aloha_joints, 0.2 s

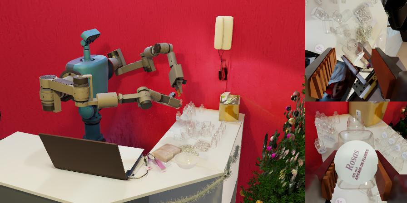R joints -1 74 -55 127 35 -48, 576 -20 175, 42 77 -47, 89 -44 6, 28. L joints -22 95 -37 -112 66 -79, 573 34 231, 39 -52 -76, 43 -63 65, 34. Camera 1028 -1679 821, -32 88 -34, 94 34 0
[-0.391, 1.653, -0.653, -1.955, 1.158, -1.379, 0.50, -0.020, 1.286, -0.953, 2.209, 0.616, -0.831, 0.42]

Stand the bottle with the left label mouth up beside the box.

[-0.367, 1.675, -0.631, -1.933, 1.142, -1.370, 0.50, -0.020, 1.286, -0.953, 2.209, 0.615, -0.832, 0.37]
